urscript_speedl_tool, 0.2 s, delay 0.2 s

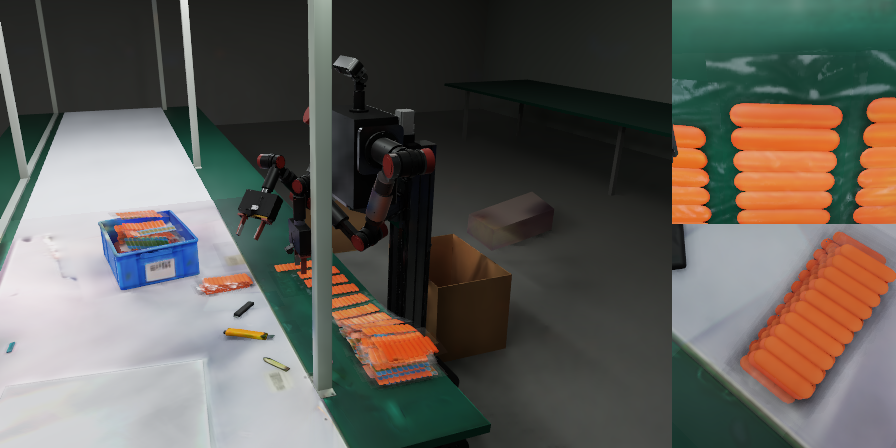R -309 746 1941, -34 74 -58, -86 0 51, 70. L -124 852 1900, 0 100 0, -33 0 94, 70. Base. Head 0 48. Camera 925, 0 34 94, 100 0 0

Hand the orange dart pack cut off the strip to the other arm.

speedl(in_tool([0.000, 0.000, 0.000, 0.00, 0.00, 0.00]), a=5) # right
rq_move(0) # right
speedl(in_tool([0.000, 0.000, 0.000, 0.00, 0.00, 0.00]), a=5) # left
rq_move(0) # left
set_base([-0.006, -0.047, -0.01])
set_head([0.00, 0.00])
